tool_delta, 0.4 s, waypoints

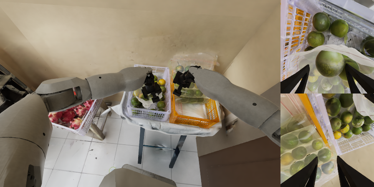R 250 658 513, -8 90 44, -89 -26 37, 40. L 90 732 455, 22 97 -3, -94 20 -29, 72. Base. Head 17 57. Camera 888, 0 84 54, 100 0 0

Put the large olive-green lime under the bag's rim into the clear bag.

R500499500502500499501 L510494485500500500501 B500500500
